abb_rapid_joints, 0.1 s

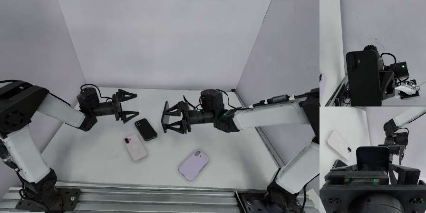R joints 43 92 47 25 -38 83, 246 -23 203, 11 96 -27, 13 26 96, 71. L joints -23 99 37 63 56 -90, 315 120 219, 21 -98 0, -1 0 100, 99. Camera -198 11 652, 76 0 -65, 1 -100 2
T_ROB_R: MoveAbsJ [43.5,92.0,46.6,25.3,-38.2,82.6], vmax, fine, tool0;
T_ROB_R: g_MoveTo 71.2;
T_ROB_L: MoveAbsJ [-22.5,99.0,36.9,63.0,55.7,-90.1], vmax, fine, tool0;
T_ROB_L: g_MoveTo 98.7;

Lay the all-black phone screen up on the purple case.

T_ROB_R: MoveAbsJ [47.0,88.2,47.4,2.8,-27.2,81.3], vmax, fine, tool0;
T_ROB_R: g_MoveTo 49.6;
T_ROB_L: MoveAbsJ [-22.2,98.6,36.3,61.7,57.1,-90.1], vmax, fine, tool0;
T_ROB_L: g_MoveTo 99.0;
